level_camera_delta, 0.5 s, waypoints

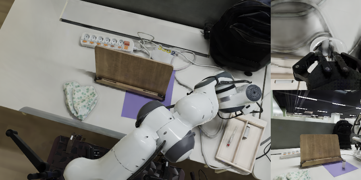R 486 1272 340, 4 98 18, 20 -19 96, 27. Camera 1322, 0 96 30, 100 0 0

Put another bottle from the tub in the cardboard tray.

R500504503502500499473
